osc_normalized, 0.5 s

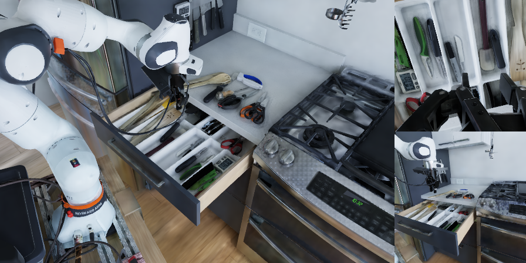R 405 150 132, -1 8 -100, -6 99 8, 43. Camera 33 -660 873, 35 61 -71, 87 -50 0

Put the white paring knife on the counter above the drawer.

[0.030, -0.013, -0.769, -0.079, -0.013, 0.197, 0.49]
